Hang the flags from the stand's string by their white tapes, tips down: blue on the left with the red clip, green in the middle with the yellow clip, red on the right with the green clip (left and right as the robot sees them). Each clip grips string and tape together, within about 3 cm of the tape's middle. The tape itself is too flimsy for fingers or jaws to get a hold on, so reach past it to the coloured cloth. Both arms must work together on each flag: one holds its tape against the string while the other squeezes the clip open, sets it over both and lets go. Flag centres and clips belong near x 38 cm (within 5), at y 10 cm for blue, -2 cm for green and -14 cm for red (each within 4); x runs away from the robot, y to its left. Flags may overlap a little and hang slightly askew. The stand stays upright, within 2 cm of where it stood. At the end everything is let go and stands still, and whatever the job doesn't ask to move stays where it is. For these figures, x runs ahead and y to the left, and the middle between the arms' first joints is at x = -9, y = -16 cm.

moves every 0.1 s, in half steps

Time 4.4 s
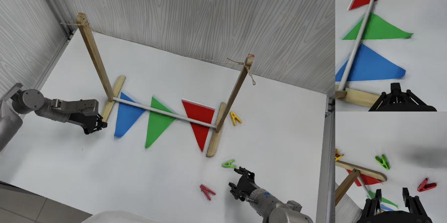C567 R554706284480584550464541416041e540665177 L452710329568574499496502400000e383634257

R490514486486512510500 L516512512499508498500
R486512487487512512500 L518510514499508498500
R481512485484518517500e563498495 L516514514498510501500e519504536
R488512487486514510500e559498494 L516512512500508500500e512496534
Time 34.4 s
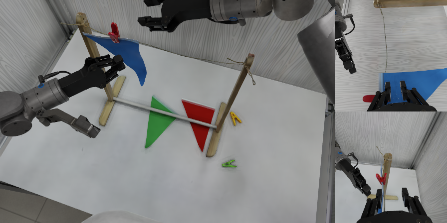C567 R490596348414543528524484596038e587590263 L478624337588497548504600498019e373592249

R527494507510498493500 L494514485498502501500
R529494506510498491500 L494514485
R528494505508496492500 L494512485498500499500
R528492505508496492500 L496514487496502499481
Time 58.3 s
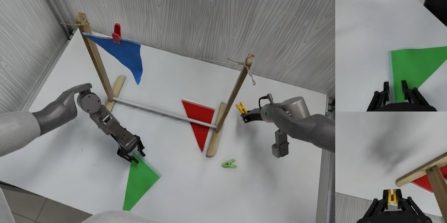C567 R572709339481591538410500456015e602603251 L481718301555566449432500427024e399629285

R507478504 L499530496
R508482506 L499524496
R503486503 L499518498
R502488501 L500516500e510496512
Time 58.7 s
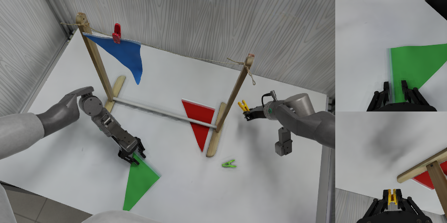C567 R573706340481591537410500456015e603602251 L481722301555566449432500427024e400631285

R502486501501502502500 L498512501e508492512
R502484501 L497504503
R502484501499502502500 L499502502500502500475
R503484503 L500502500500500500475
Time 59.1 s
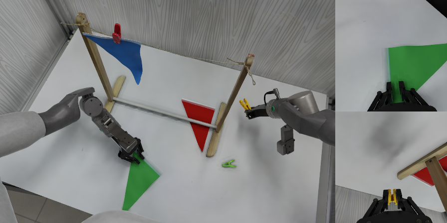C567 R573702340480591537410498457015e604600250 L481723301554566449431500427011e401630287

R503486503501502502500 L500504500500500500486
R505486503 L500504500500500500492
R502486501501502502500 L500504500500500500492
R502484501 L499502498500500500492
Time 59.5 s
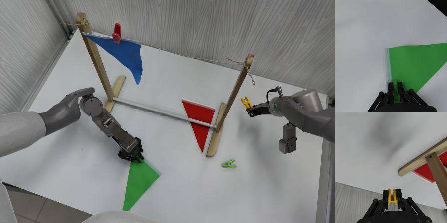C567 R574700341480590538409498458015e605599249 L481724301555566449432500427008e401630287

R502484501499502502500 Le503490510
R502484501 Le503488510
R504478505499504502500 L496500499506502500492
R505472505499506504500 L500498500510500499492
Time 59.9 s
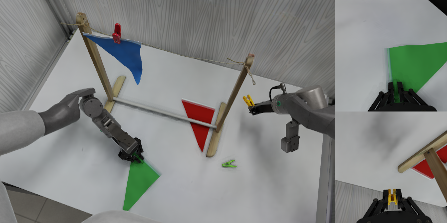C567 R575696341479590537408495460015e605597248 L481724301555568451431503427008e401628287

R505470505499506504500 L499496498510500499492
R507470502499506504500 L498494499510500499492
R505470503499504504500 L499494498512500499492
R505470505499504504500 L499494498512500499492
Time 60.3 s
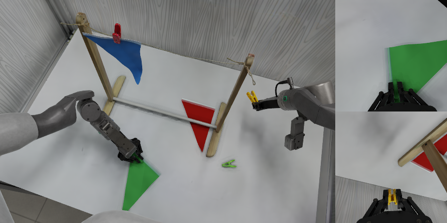C567 R576690341478590537407492464015e606595247 L481723301555571456431509428008e397626285

R503472503499504504500 L501492496510500497492
R505470503500506506500 L501492496512500497492
R502470501500508506500 L501492496514500498492
R503470503498508507500 L501492496512500499492
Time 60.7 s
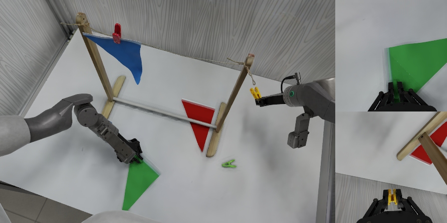C567 R576685341476590537406488468015e607593246 L480722301555575463431516429008e394623283

R501470502498508507500 L503492495512500497492
R503468503498508507500 L501492496513500496492
R502476501499506504500 L500494494510500497492
R501476504498508507500e506504492 L502494493510498497492
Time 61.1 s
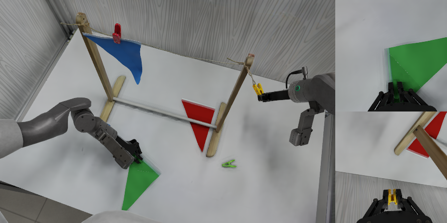C567 R576679342474589537405483474015e608592244 L480721301556577470431523431008e391621281

R500474500496510509500 L502494493514498498492
R501472502497512511500 L499492490516500498492
R502472501496512509500 L501492489515500496492
R503476503498508507500 L501494489512500497492
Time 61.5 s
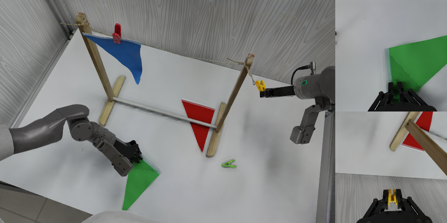C567 R576674342470588537405476482015e609592243 L480719300558579480432533434008e387618278

R501476502498508507500 L501494487512500497492
R500474500496510509500 L501494489514500498492
R502470501498510509500 L501494487514500498492
R503470503498512509500 L503494487515500496492
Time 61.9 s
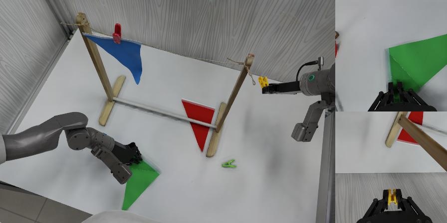C567 R576669341468587537405470488015e610591242 L480718300558580488432540438008e385616275

R502476501498508507500e499482498 L501496487510500497492
R501476502498508507500e498478501 L500498484510500497492
R502474501496510507500 L501496489513500496492
R502472501496510509500 L500496484513500496492
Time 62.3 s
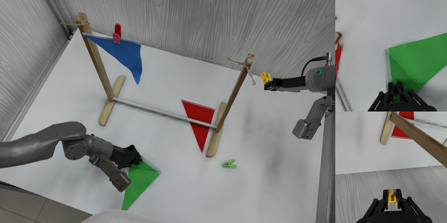C567 R575663341464586537407463496015e610587241 L480717299560580498433548444008e383614273

R502472501496512509500 L500494485516500498492
R502478501498510507500 L500496485510500497492
R501476502497508505500 L500498484510500497492
R498474501494508508500e494480502 L499498488514500498492
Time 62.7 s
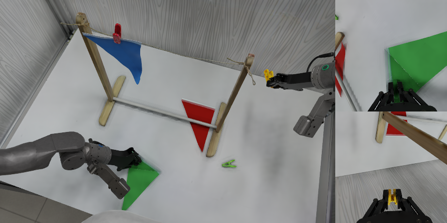C567 R575658341461585537410457504015e610586241 L480716299560579507433555450008e381613270

R496468501494510510500 L501496483513500496492
R498472501496510507500 L501496483513500496492
R500478500497508505500 L500498484510500497492
R499480498495508505500 L500498484510500497492
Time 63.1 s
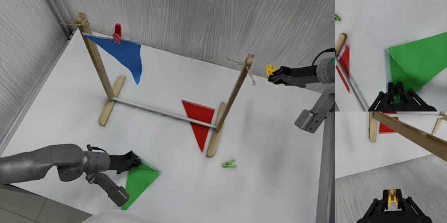C567 R574653341459583537412453510015e610583240 L480715297561578514434560455008e380612269

R499476498494508508500 L501498487512500497492
R500472500494510510500 L500498484513500496492
R499472502494510508500 L500498484514500498492
R500480500495508505500e492476500 L500500484510500497492
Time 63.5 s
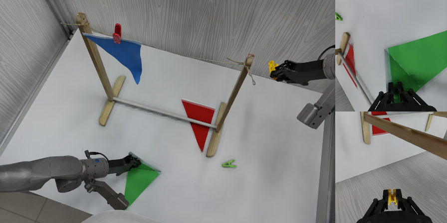C567 R573647341455582536417447519015e609580240 L480714297563574524435567464008e380611268

R498478501495508505500e494476500 L500498485510500497492
R500476500496510507500 L498498486512500499492
R496472501496510507500 L500496484513500496492
R498474501494510508500 L500496484513500496492
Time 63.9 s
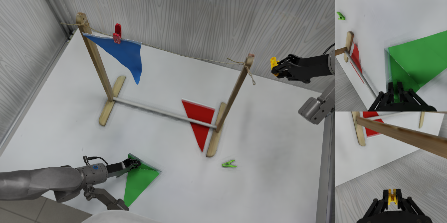C567 R572642341453580536422443526015e608576240 L480713296563570533436571472008e379612267

R500480500495508505500 L500500484510500497492
R498480501495508505500 L501498483510500497492
R496476501494510508500 L502496485512500497492
R494472502494510508500 L501498483513500496492
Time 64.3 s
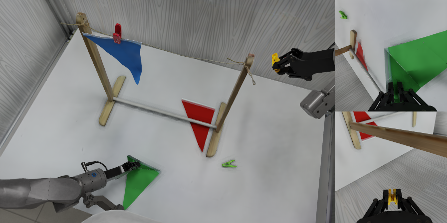C567 R570636340450579535428439533015e607574239 L480712295564565540437575480008e379613266

R496474501494510508500 L501498483514500498492e499516490
R498482501495508505500 L500502484508500500492e497512490
R499482502495508505500 L498500486508500498492
R494478502492510508500 L501496489513502496492
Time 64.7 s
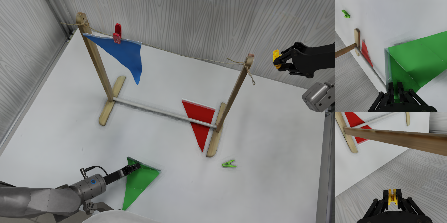C567 R569632340447577535434437540015e607572239 L480710295565560547438577488008e379616265

R494474502492510508500 L499498488516502498492
R494474502494510508500 L498498486514500498492
R496482501495508505500 L498500486508500498492
R496484499495508505500 L500500485510500497492
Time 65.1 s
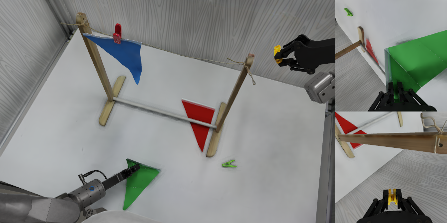C567 R567627340445576535440435547015e606570239 L480709294566553554439579496008e380618265

R494480500491508507500e502504499 L499498490514502498492
R492474500492510508500e502506499 L500498485514502498492
R490472503494510510500 L499498488514500498492
R494484500496506507500 L501502487508500498492
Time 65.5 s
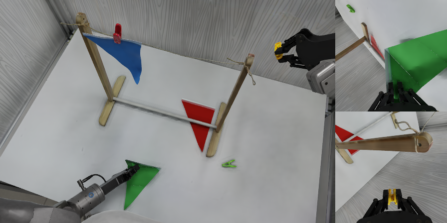C567 R565622340443574534447434553015e606570239 L480707294566546559440580505008e381621265

R492482500494506508500 L501500489510502499492
R490478501492510508500 L500492492516502498492
R488474503492510508500 L499494490516502498492
R486476502492510508500 L501494489516502498492
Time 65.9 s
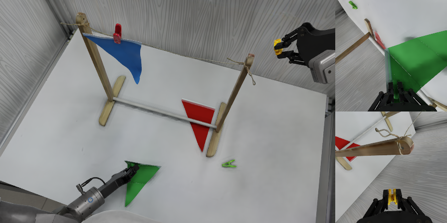C567 R563617340439572534455434560015e605569239 L480705293567537564441579516008e382625264

R486476502490510509500 L502492491516502498492
R484476500491510511500 L502492491516502500492e501520483
R482476503491510511500 L500492492518502499492e500520479
R484478500490508509500 L496494495516500498492
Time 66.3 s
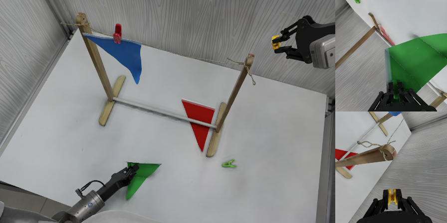C567 R559613340436570533465436568015e605568239 L480702293568526569442577527008e382629262

R477468500487512512500 L501484496524500497492
R471460502484518517500 L501474498532502497492
R463458502483518519500 L502468501520506490492e497508480
R461462501481516520500 L501460510508508485492e486486481
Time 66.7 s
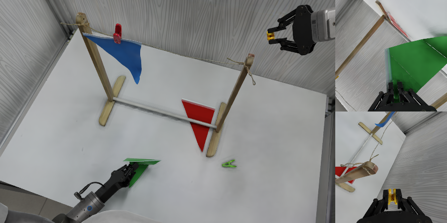C567 R554606340432566533480440577015e604566239 L480696294569511571446574541008e383632260

R471476500485510513500 L502462514503506487492
R484488500491506507500 L505472509499506490492
R488494503495504504500 L507476509500508492492
R488494501495504504500 L505476511500508492492
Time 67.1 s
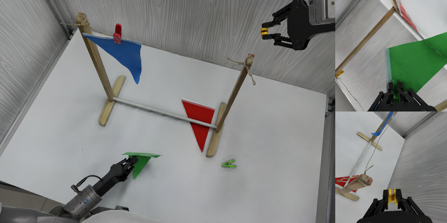C567 R549602340429563532489446583015e603565240 L481688297573504568455577545008e381628259

R486492502493504506500 L506476513499506490492e491488490
R488492501493504506500 L505476511499506490492e492490488
R488494503495504505500 L503478510498506492492
R490498503495504504500e492488500 L502482508498504494492
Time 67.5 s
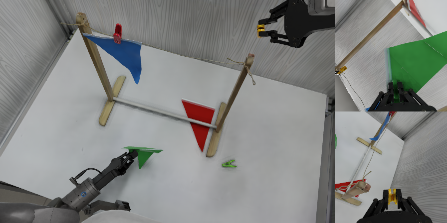C567 R547600340427561531493449586015e602565241 L481683300576499565461580546008e380626257

R490498501495504504500e490488501 L505480509500504492492
R490498503494504502500 L508478512499506490492
R490496503493506504500 L506478515500508492492
R488498501493504504500 L506478515500506492492
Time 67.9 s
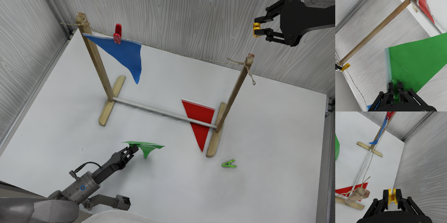C567 R545599340427561531497452588015e601563241 L482679303578494563467581548008e379624258

R488496501495504505500 L506476515500506492492
R486496502495504505500 L508476514500506492492
R488496501493504504500 L507476517500506492492
R490496503495504504500 L506478513498506492492
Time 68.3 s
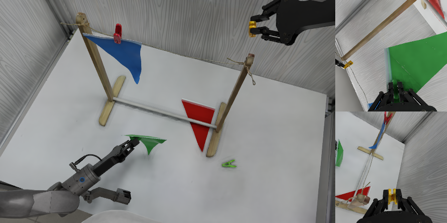C567 R543598340425559530501456590015e600563241 L483675306579491560472583549008e379623259

R488494503495504504500 L506478515498506492492e497494497
R488494501493504506500 L506478515500506492492e497498497
R486494502493504506500 L506478515500506492492
R488496503495504504500 L506480515498506492492
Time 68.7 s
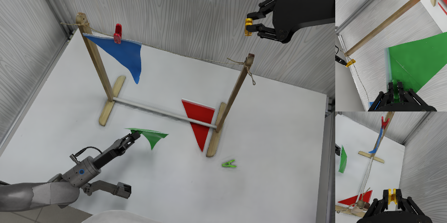C567 R540596340424558530505460591015e600563242 L484669310581486557479584550008e379622259

R488498503495504504500 L507478517500506492492
R486496502493506506500 L505478517500506492492
R486496502493506506500 L505478517498506492492
R488496501495504504500 L506478515498506492492
